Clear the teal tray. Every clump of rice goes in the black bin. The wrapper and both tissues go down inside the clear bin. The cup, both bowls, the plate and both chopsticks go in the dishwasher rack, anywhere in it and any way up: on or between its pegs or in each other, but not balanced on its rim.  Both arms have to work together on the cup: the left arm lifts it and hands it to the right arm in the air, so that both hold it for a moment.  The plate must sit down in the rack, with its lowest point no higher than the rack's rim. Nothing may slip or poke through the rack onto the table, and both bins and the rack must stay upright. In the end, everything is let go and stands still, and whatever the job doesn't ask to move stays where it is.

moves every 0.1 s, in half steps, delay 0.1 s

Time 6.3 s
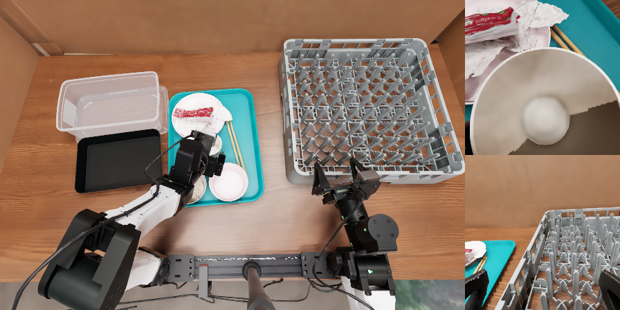C571 R559653296482505598598508517090 L478687318525568569594500465087

L514482519506504498492
L514482519506504498492
L514482519506504498492
L514482519506504498492
L512484516506504498492
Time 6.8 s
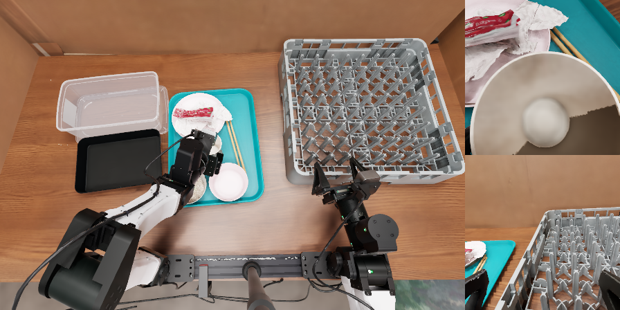C571 R559653296482505598598508517090 L478686319526567569594500465073

L509490508504504499492
L506492505503504500495
L506492505503504500495
L510472513508502497506
L510452517510502497500
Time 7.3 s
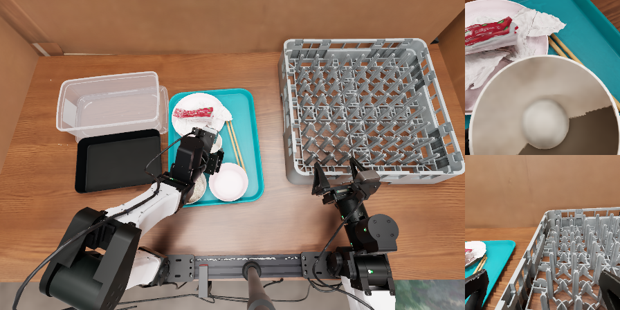C571 R559653296482505598598508517090 L479686320526567570593501464072

L510424513506502495500
L508402507502502493500
L509386508504502489500
R494496505500494500500 L516398515496500475500
R486490508502488499500 L521418514486498465500
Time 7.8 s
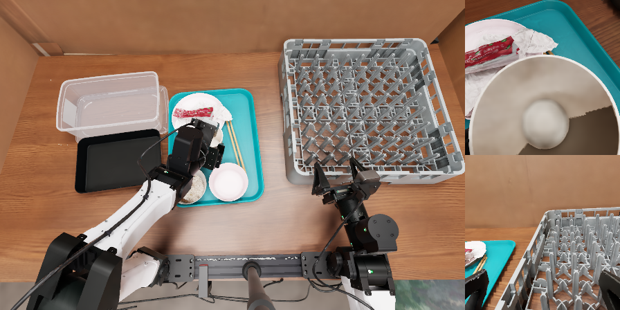C571 R559653296482504598598508518090 L481674320529568567592499462072

R470482517502474499500 L525438516477496455500
R457474522502462496500 L526446515476496451500
R444472525501452494500 L531456514473498448500
R435458523504446495500 L531466512471498447500
R432440523509444496500 L533468510468498447500
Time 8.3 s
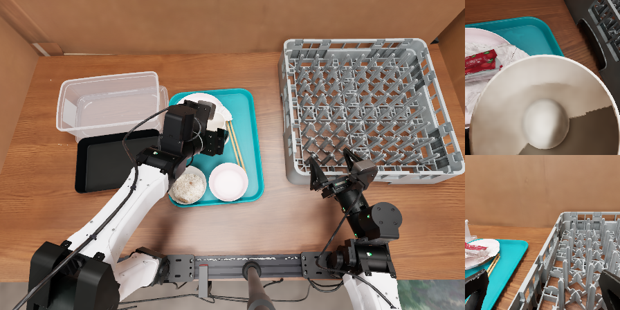C571 R555652301467504594594508533090 L485663324544568558589472465072

R432438523511442494500 L533464510468498447500
R434440522511442494500 L533462510468500447500
R435442523511444494500 L530462510467500445500
R432442526514444495500 L532464509465500446500
R427442529515446496500 L530464507465500446500
